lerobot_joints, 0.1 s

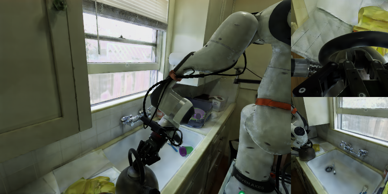R joints 21 -8 9 -160 106 145 41, 349 282 177, 20 73 -65, 95 -32 -7, 24. Camera 13 621 609, 64 -72 -28, -74 -67 3
{"j1.pos": 20.6, "j2.pos": -8.2, "j3.pos": 8.8, "j4.pos": -159.5, "j5.pos": 106.3, "j6.pos": 145.4, "j7.pos": 41.4, "grip.pos": 27}

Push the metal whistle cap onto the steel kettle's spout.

{"j1.pos": 20.3, "j2.pos": -4.8, "j3.pos": 8.7, "j4.pos": -158.2, "j5.pos": 108.1, "j6.pos": 145.9, "j7.pos": 37.6, "grip.pos": 37}
